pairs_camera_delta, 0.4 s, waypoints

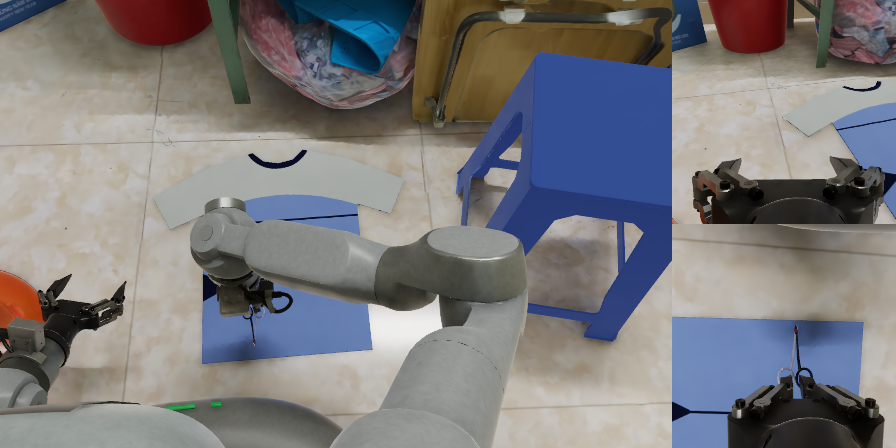R -148 156 1119, 0 44 90, -99 11 -5, 8. L -417 97 1098, 10 -49 86, 99 12 -4, 97. Camera 1167, 0 -44 -90

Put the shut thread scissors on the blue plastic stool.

R: position x=+35 y=-33 z=-38 rotation rx=+0.1 ry=-2.5 rz=-5.1 grip=-8
